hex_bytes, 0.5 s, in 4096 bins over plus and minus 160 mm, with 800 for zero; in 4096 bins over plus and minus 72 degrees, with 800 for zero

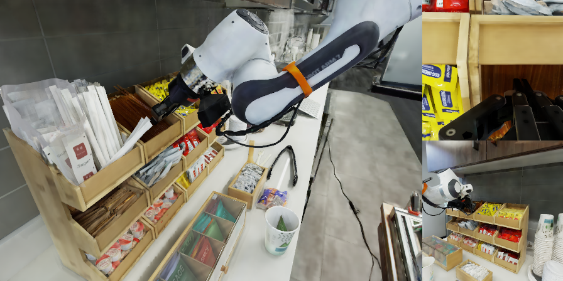R -143 254 570, -64 71 27, -41 -2 -91, 5. Camera 571, 1 48 88, 100 -3 0

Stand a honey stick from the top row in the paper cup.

6A780D61380776E7FFFF1
